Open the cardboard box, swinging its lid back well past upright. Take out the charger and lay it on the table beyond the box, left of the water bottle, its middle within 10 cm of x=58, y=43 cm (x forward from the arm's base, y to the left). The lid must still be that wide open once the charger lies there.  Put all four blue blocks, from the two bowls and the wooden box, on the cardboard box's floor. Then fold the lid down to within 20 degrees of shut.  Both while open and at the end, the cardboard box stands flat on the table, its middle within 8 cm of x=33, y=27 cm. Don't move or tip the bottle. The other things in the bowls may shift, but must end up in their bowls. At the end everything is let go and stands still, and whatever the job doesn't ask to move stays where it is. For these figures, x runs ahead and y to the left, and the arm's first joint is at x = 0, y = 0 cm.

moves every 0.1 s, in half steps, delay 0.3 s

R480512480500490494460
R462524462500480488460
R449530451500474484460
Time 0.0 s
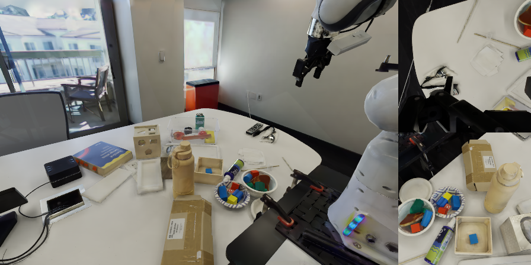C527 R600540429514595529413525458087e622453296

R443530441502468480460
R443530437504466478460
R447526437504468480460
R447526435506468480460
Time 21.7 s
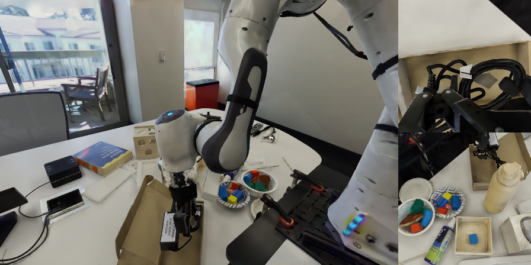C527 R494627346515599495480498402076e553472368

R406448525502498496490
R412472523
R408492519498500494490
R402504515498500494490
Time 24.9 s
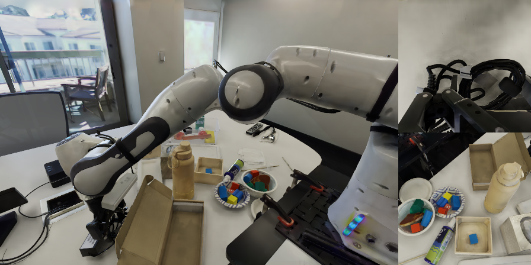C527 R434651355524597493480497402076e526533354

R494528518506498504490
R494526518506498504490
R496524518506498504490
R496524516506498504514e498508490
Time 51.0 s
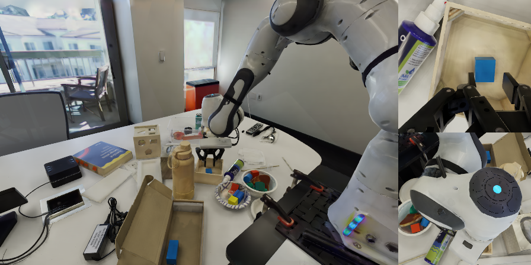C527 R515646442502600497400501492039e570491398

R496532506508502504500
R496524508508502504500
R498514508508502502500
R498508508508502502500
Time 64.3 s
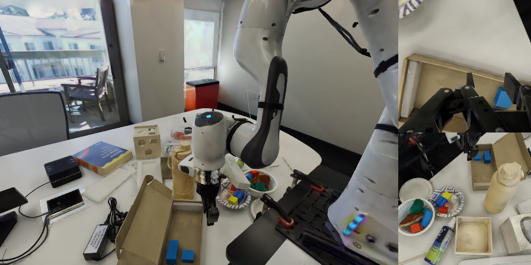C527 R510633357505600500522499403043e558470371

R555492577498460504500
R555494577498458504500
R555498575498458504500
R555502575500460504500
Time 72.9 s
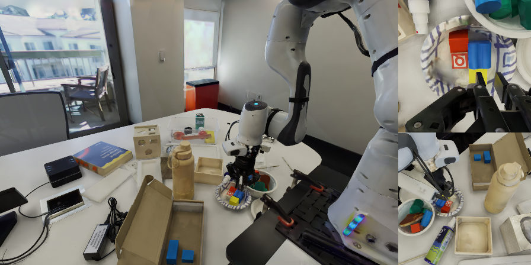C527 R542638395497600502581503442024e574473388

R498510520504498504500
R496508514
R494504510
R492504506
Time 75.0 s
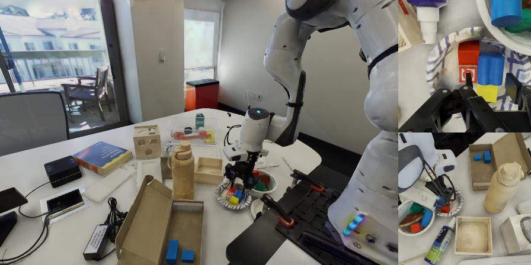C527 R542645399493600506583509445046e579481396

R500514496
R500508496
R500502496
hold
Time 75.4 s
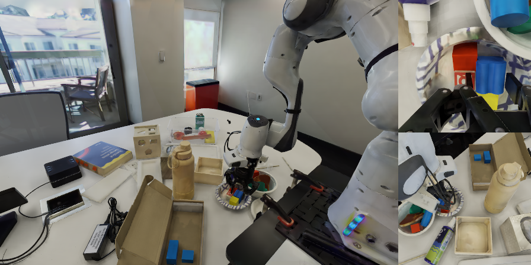C527 R542651399493600505583509445046e581487400

hold
hold
R504502498500500500460
R504502498500500500460
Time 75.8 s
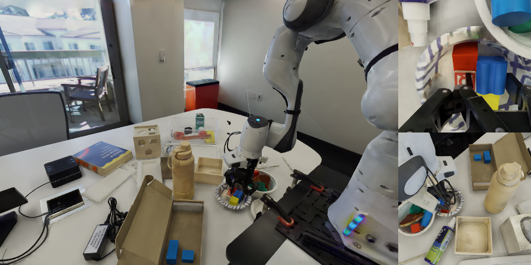C527 R542651399493600505583509445046e581487401

R504502496500500500460
R504504498500500500463
R502504498500500500464
R502504498500500498464
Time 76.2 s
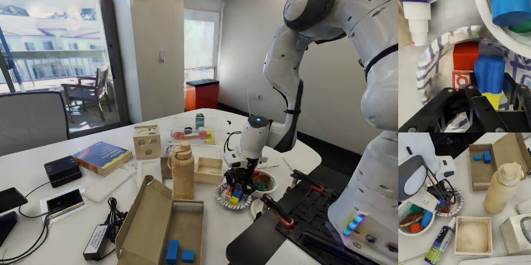C527 R542651399492600505583509445036e582487401

R502502498
R502502498
R502502498
R502502498
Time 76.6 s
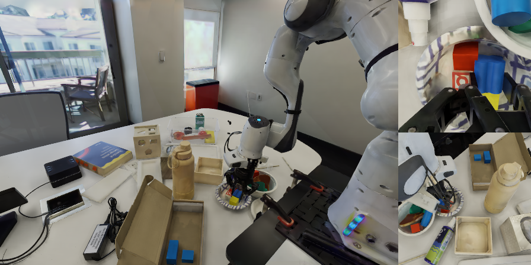C527 R542651399492600505583509445036e582487401

R506492494
R510480490
R514458486
R520436480
R518404484
R514374492
R506384498
R500406502
R498434500e514442458
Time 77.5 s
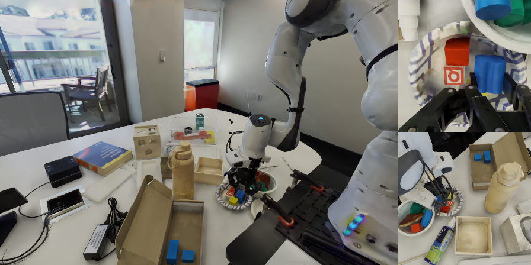C527 R544648395494600504583507444036e581484399

R500456496e516464476
R502468496
R500472498
R498474502
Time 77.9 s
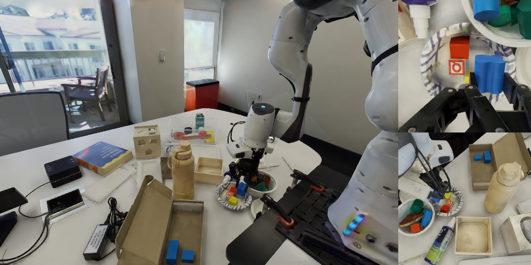C527 R545638396495600506583508445036e580474392

R498478504
R500486502
R500494500
hold
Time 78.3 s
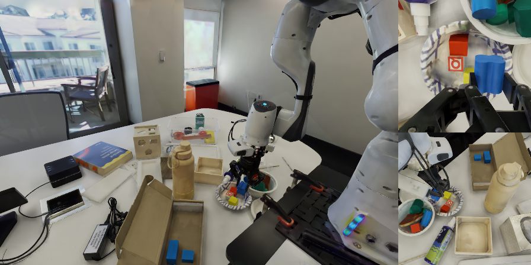C527 R545636395494600505583508445036e581472390

R498504498
R496504498
R496504500
R496504500
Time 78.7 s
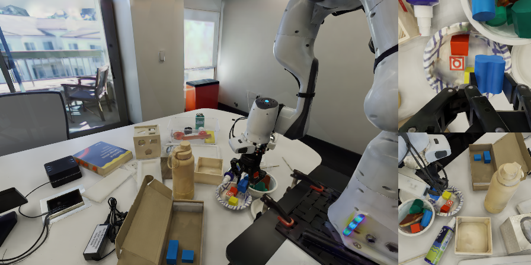C527 R545634396493600505583509445036e582471389

R496504500
R496504500
R496504500
R498504500
R474500482500492500490
R450494465498486498490
R440492457498482498490
R431488449500480496490
R433484447502478496490
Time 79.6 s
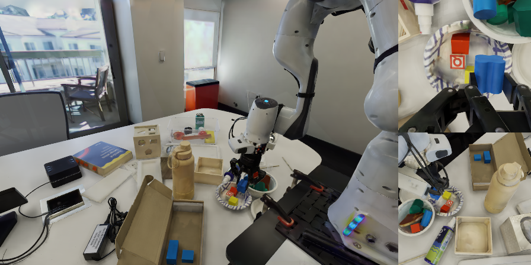C527 R544634395493600504584509446036e581471389

R446482455502480496490
R448480455502480496490
R450480455502480494490
R456480458502480494490
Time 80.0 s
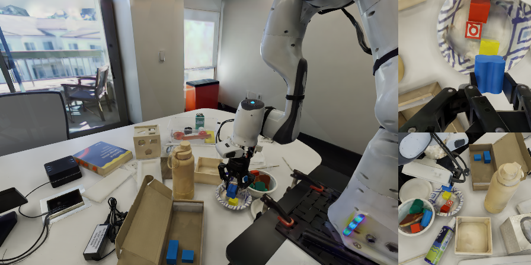C527 R532634387493600502589507455036e571471384

R454484454504480494490
R454488452504480492490
R460492458506482490490
R452494458506480490490
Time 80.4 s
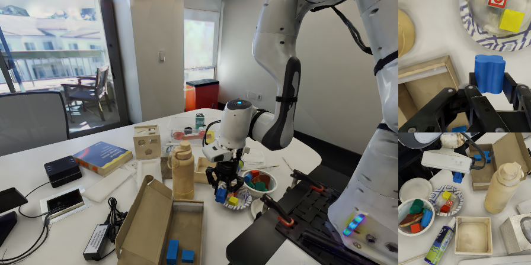C527 R520632379493600500593507464036e566469379

R446498459506480490490
R448500465504482492490
R442506461504482492490
R438512457502482492490
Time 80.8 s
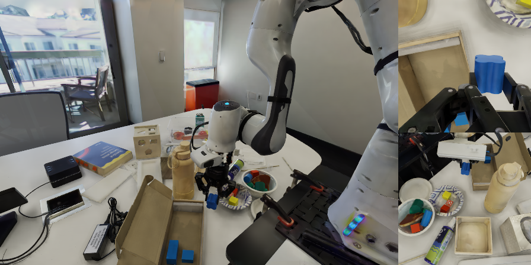C527 R512630371494600499596505473036e564469377

R442518459502484492490
R436524457502482492490
R434530455502482490490
R438532461502484490490
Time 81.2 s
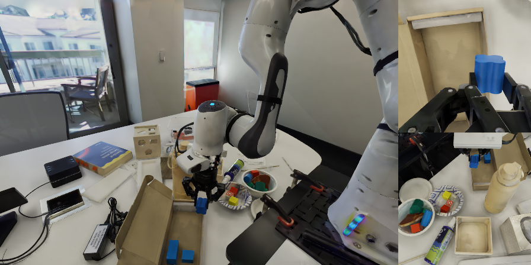C527 R502629364495600499598505482036e562470375

R448556473502488492490
R460572484502492494490
R470584494502496494490
R484570504504496494490
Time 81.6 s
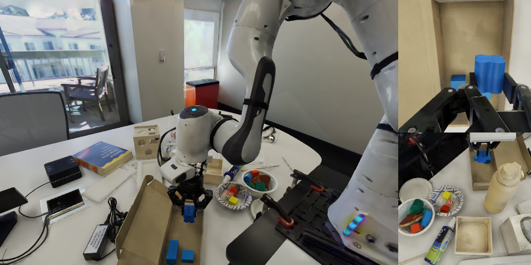C527 R492631357497600499599503490036e556474375

R490566510504498494490
R496558512506498496490
R498552514506498496490e470538496
R500548512506500498490
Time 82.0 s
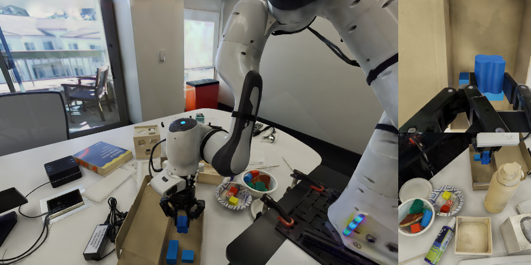C527 R488639354498600497600502492036e550482376

R498540508506500498490
R500534504
R504530502
R508528502
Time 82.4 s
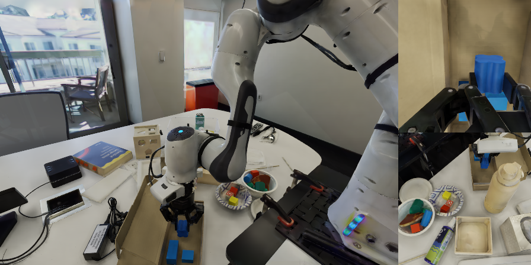C527 R488645355500600498600500493036e547487376

R510528502
R508524504
R504518504
R500514504
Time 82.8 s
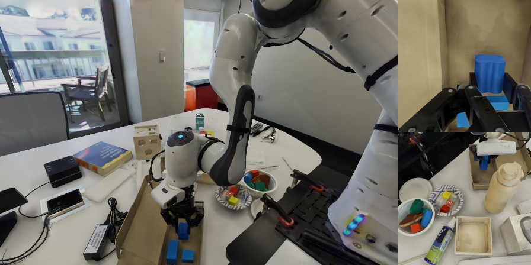C527 R489648355500600498600499494036e545489376

R498512504
R498512504
R500512502
R500510502
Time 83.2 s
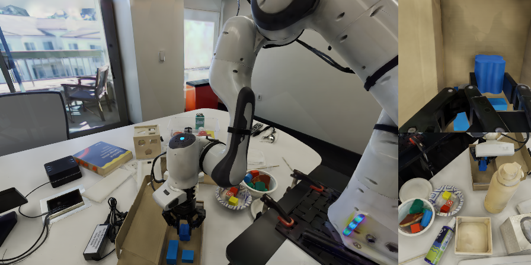C527 R490649355501600498600499494036e545490376

R500508500
R498504500
hold
hold
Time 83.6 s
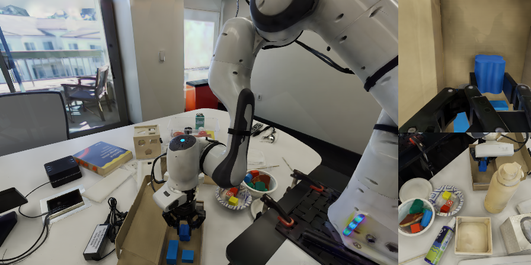C527 R490650355500600500600500493036e544490375

hold
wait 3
R502498500500500500514
R502498500500500500514
R502498500500500500514
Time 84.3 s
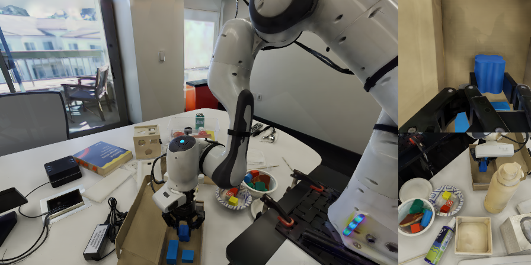C527 R489651355500600500600500493036e544491375

R502498500500500500509
hold
hold
hold
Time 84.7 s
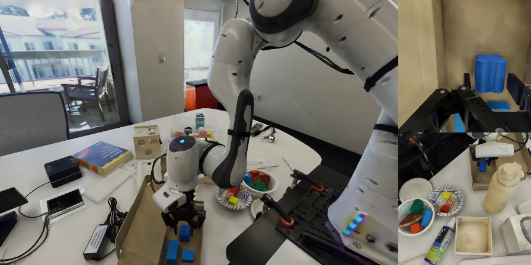C527 R489651355500600500600500493050e544490375

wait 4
R510474498
R518448498
R530410502
R538378510500502500500
R558384529500508498489
R579406549502510496489
R589432557502510494492
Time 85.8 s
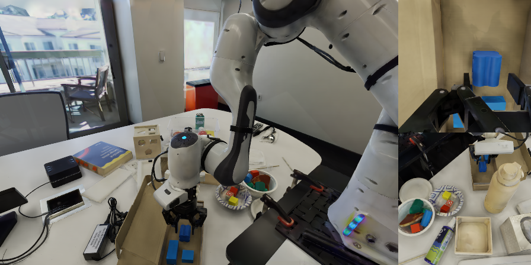C527 R490646354499600499600501493051e547487375

R591454557500510494500
R587466555500512496500
R581472553498512498500
R579474557500510498500
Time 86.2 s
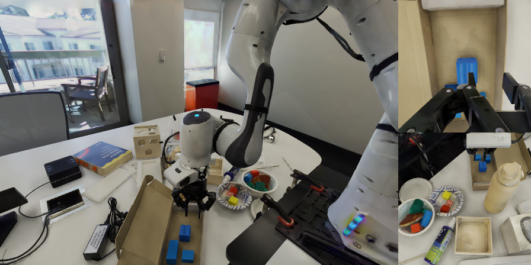C527 R498634361499600500599501487039e557475376

R579474561500510500500
R575474561500510500500
R577474563500510500500
R577476565500510500500
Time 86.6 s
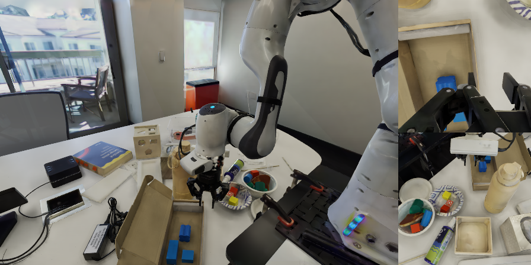C527 R510632369500600500598500480039e564470378

R575476561502508500500
R575478563502508500500
R575480565502508500500
R571482563500508500500
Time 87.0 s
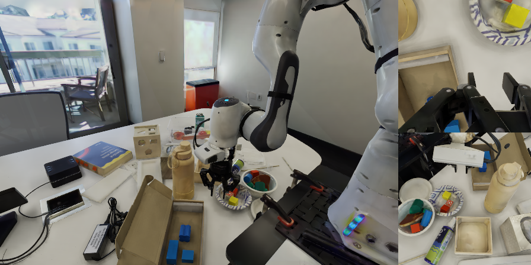C527 R520630379500600499596500472039e570467379

R573484567500510500500
R573486567500510500500
R569488565500510500500
R569490567500510500500
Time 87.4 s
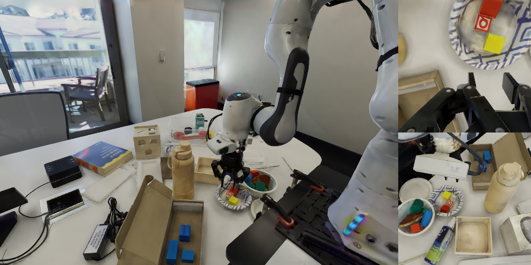C527 R530629388500600500594500466039e577465381

R567492565500510500500
R561492561500510500500
R544494546500506500500
R536494540500504500500
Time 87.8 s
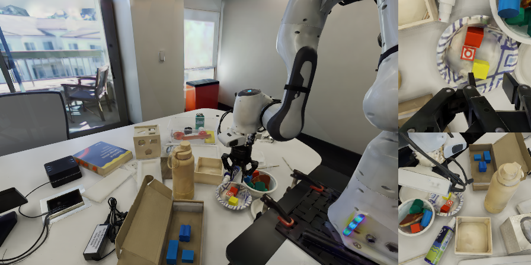C527 R540628399500600500592500460039e584465384

R530494536500504500500
R526494536
R526494536500504500500
R522494532
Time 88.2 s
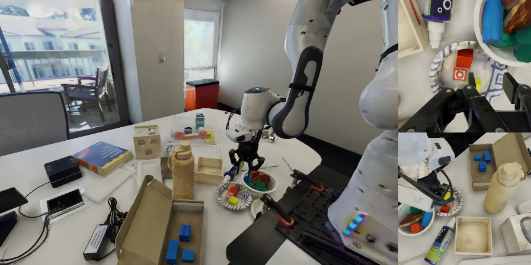C527 R547628405500600500590501456039e589465385

R518496528
R516496524498502500500
R514496524
R514496522
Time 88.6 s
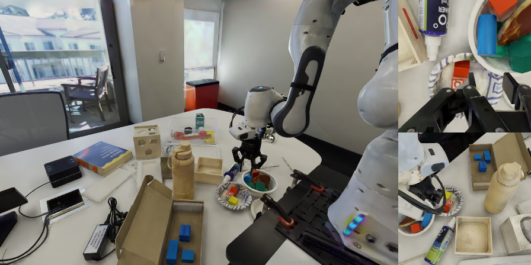C527 R551628409499600500588501453039e592465386

R512498520
R506498514
R502498510
R500498506
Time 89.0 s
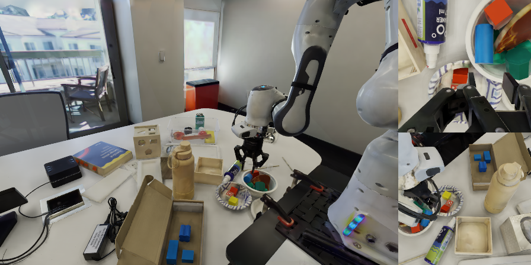C527 R553628412499600500588501452039e593465386

R498498506
R500498506
R500500506
R502500506
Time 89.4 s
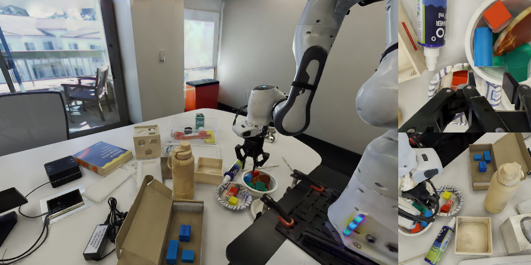C527 R554628413499600500588501452039e594465387

R506502504
R504502502
hold
hold
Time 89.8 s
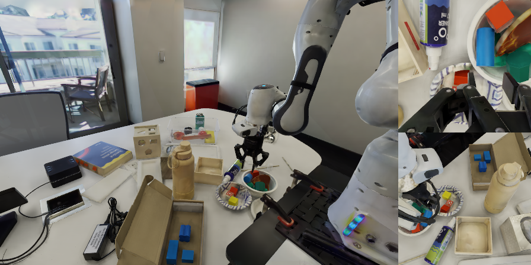C527 R553628413498600500588502452039e595465387

hold
hold
hold
R498530506500502500500
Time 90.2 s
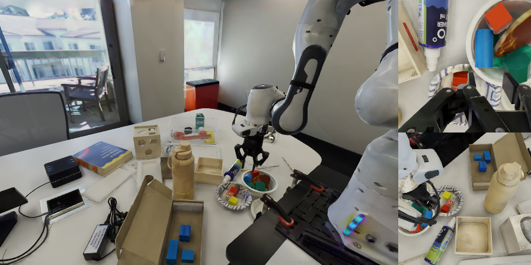C527 R554628413499600500588500453039e595465387

R498560514
R496564514
R492572508
R490574500
R492564496
R494554492
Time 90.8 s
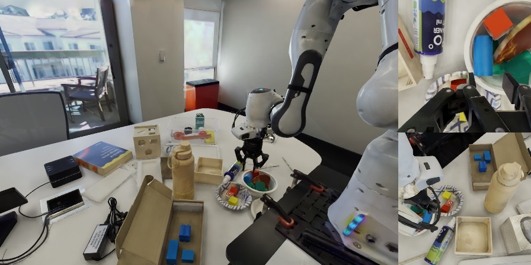C527 R555633415502600499588498452039e592468390

R494540492
R492528494
R492518496
R494510496502502506500
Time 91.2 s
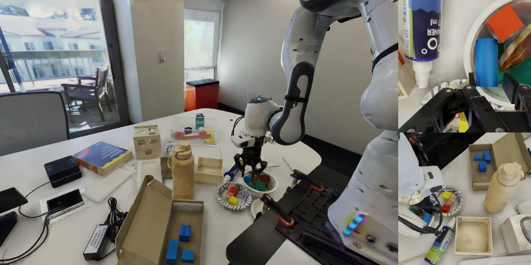C527 R555641414502600499588498452039e587475394

R494506496
R496506496
R496506496
R496506496
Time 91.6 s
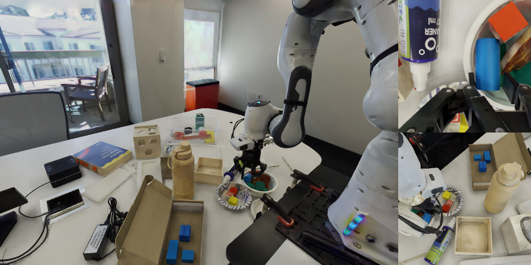C527 R555643414502600499588498452039e584477395

R496506496500502504460
R496506496500500502460
R498504496500500500463
R500506494498500500468
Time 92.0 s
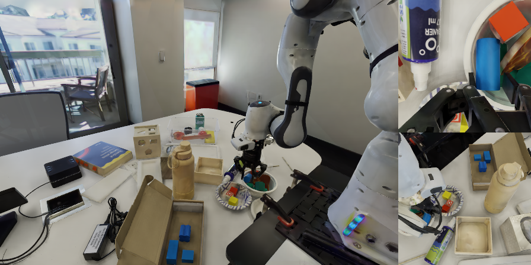C527 R555643414500600500588500452038e583477395

R500504494498500500468
R500504494498500500468
R500504494
R500504494
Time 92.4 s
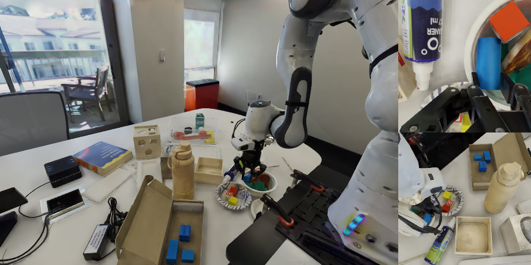C527 R554643414499600501587501452032e582477395

R502504494
R502504496
R506488490
R508472484
R514438478
R518402470
R522404478
R526416490504498494490
R528438498506498492490
R524458500504498492490
